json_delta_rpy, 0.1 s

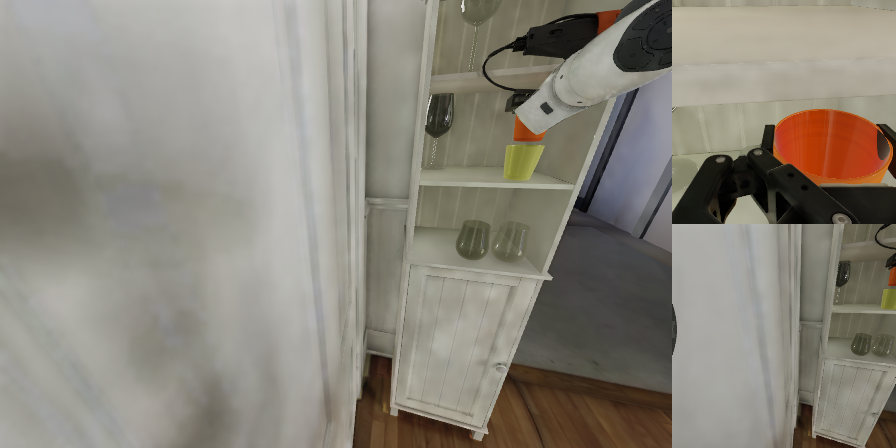R 616 53 423, 91 -40 -14, -41 -91 0, 75. Camera 21 557 382, 92 -2 -38, -3 -100 -3

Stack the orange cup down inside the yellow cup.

{"arm": {"position": {"x": 2.0, "y": 0.3, "z": -5.7}, "rotation": {"roll": -0.4, "pitch": -0.5, "yaw": 0.0}, "grip": 0.40}}
